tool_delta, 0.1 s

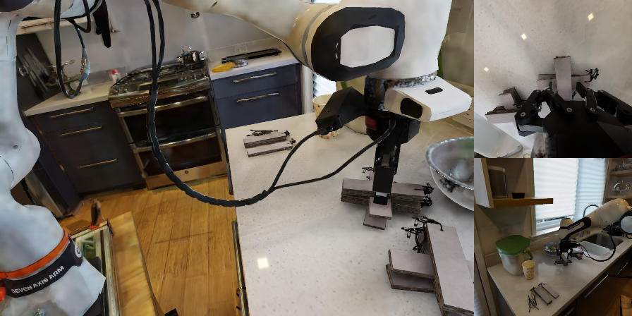R 221 331 385, 0 100 0, 51 0 86, 64. Camera 369, -8 49 87, 99 17 0

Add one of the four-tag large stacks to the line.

R502499499500500499499
